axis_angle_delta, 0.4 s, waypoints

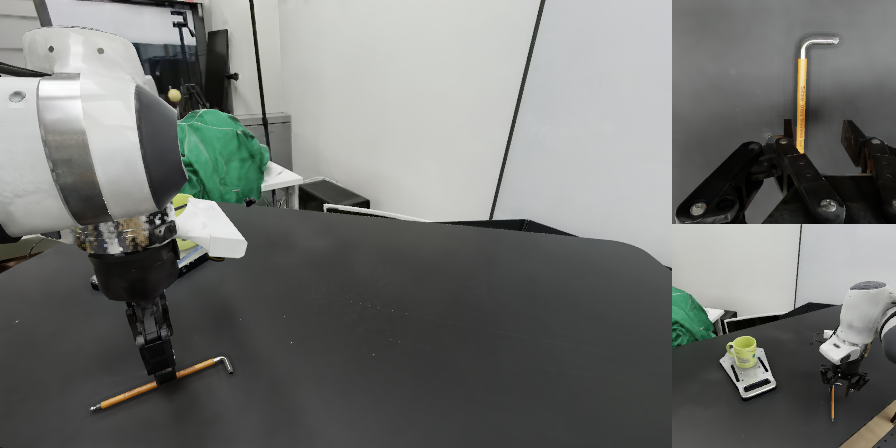R 320 20 44, -2 -1 -100, -73 -68 3, 45. Camera 72 -242 374, 88 18 -43, 21 -98 2

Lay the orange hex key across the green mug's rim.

position: 0.9 0.7 0.0; rotation: 0.47 -0.69 0.55 1.8; gripper: 4.5
